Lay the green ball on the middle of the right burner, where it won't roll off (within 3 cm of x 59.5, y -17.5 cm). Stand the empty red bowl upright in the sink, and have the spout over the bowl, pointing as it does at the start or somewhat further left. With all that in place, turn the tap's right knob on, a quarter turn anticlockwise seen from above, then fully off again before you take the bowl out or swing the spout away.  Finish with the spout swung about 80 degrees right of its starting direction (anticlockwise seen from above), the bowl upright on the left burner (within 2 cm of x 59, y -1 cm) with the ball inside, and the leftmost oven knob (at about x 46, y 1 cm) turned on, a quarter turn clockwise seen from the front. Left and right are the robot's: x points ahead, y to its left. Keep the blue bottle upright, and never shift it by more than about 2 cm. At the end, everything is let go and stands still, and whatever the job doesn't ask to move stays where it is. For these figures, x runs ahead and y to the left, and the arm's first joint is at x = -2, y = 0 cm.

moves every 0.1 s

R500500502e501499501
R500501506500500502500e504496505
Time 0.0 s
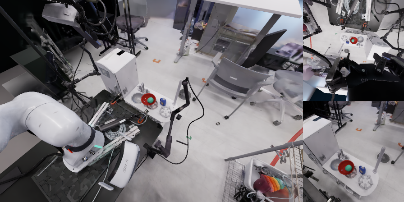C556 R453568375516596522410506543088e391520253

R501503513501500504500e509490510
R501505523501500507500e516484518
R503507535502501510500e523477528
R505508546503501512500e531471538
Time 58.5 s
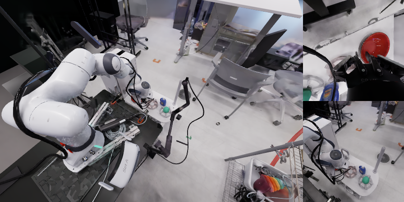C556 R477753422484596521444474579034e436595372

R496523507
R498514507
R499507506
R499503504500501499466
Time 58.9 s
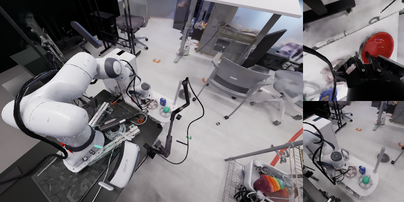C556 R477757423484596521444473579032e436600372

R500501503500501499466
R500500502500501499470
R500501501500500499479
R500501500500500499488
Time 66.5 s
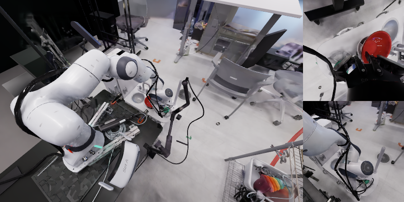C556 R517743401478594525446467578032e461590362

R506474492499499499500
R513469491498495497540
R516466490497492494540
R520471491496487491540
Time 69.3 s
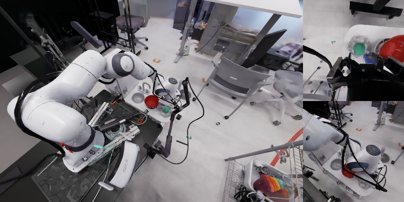C556 R541732394499600499411499545079e457591364

hold
hold
hold
R501514501
R501526501
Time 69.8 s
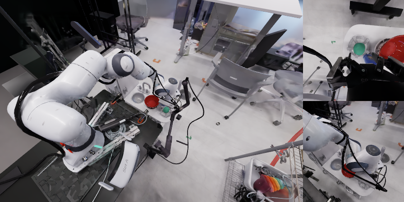C556 R541733394499600500411499545079e457593364

R501527501
R502531501
R503529502
R504527504
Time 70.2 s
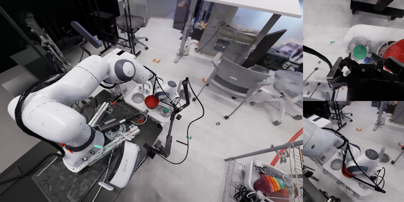C556 R541741393499600498410500543079e458599363

R504523505502503499500e514519487
R504519506502503499500e514515487
R505516505501503499500
R506512505501503499500
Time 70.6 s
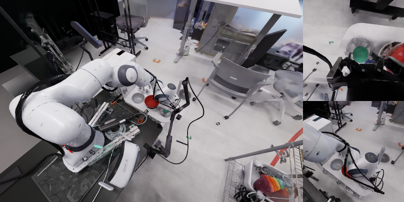C556 R540747393498600499410499543079e460604360

R505511505501503499500
R504509504501503499500
R503509504500503499500
R503510503500503499500
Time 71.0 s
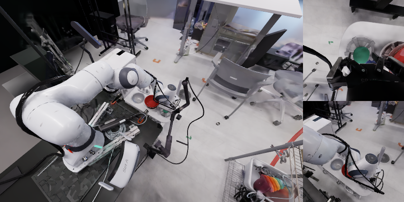C556 R541749393498600500410498543079e461606359

R503508503500503499500e511503491
R503506502500503499500e511501492
R504503503501503499500
R505500503501503499460
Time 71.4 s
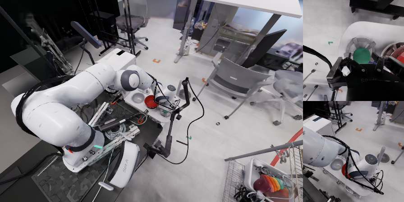C556 R541751393498600499410499543077e463608357

R504498504501503498460
R503498504501503499460
R500499502501502499460
R499498501500501500460
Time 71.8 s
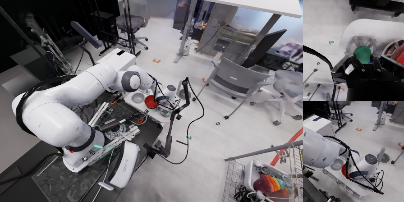C556 R542751394500600500411500545048e464608357

R499498500500501500460
R498498500500500501460
R499498499500500501460
R499498499
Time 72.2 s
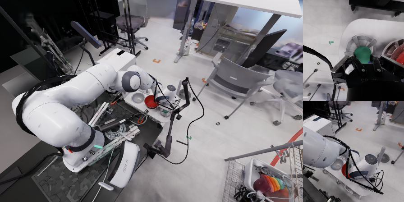C556 R542751394500600500411500545048e464608356

R499498499
R498498499
R498499499
R498499498
R498499498
R498500498
R498500498
R498500498
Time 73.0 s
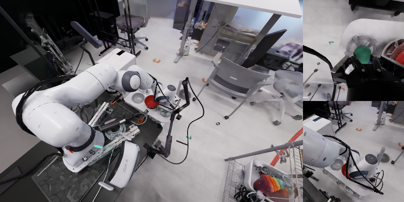C556 R542751394499600500411499546048e464607357

R498500499
hold
hold
hold
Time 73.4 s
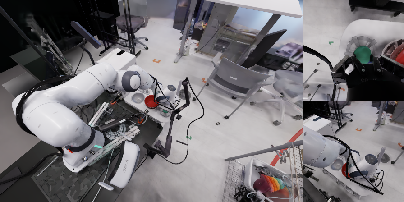C556 R542751394499600500411499546048e464607357

hold
hold
R500486500
R500471500
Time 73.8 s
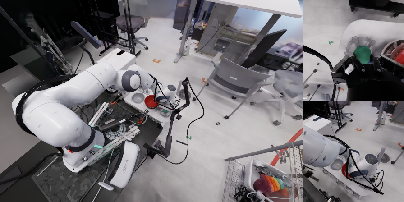C556 R541750394499600500411499545048e464605357

R499453499
R498440498
R491437499500503499490
R484440501500505500490
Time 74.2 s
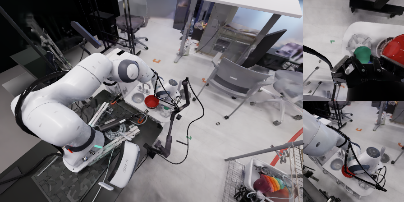C556 R541735396499600500411499545048e462592361

R472458507499509500490
R463475512499513500490
R459488516499517499490
R472495511499514498490
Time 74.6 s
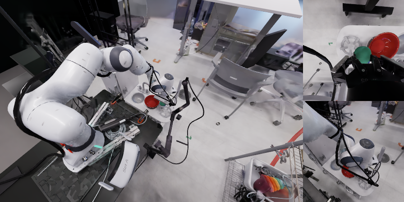C556 R530727401496600500415497552048e456581365

R476497513499515497490
R479497515500516496490
R476497520500519495490
R484497517500515495490
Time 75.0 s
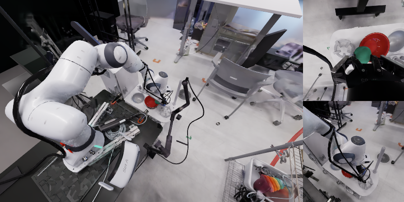C556 R519728405495600499422496562048e449580368

R482497519500516495490
R480497520501517495490
R477497523501519495490
R486497518501515495490
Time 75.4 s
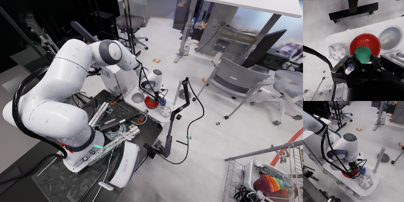C556 R509728411495600499430497571048e442579371

R489507516501513495490
R492517515501513495490
R500529510501511495490
R505537508501509495490
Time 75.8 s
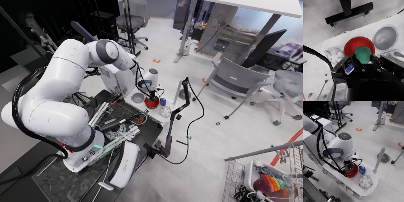C556 R502730414494600498436498577048e438580372

R511541507501506494490
R515536509502505494490
R516533510503505494490
R516528512503505495490
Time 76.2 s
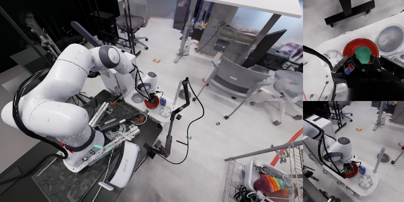C556 R501738413496600497437500577048e438587372

R516525512503505496490
R516523512504504496490
R516521511504504496490
R515521510504504496490
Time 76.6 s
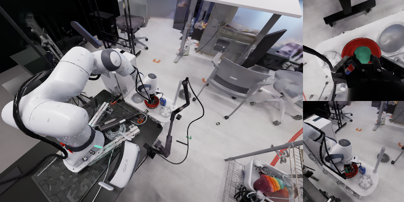C556 R502742413496600497437500577048e439591372

R514521510503504496490
R514520510503504496490
R513517510503504496490e509521495
R513514510503504496490e509518495
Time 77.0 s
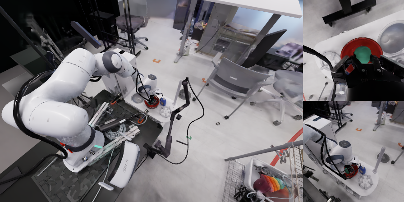C556 R502744414496600497437499577048e440593372

R514512509503504496529
R515510508503504496529
R515509508502504496529
R514509507502504496521
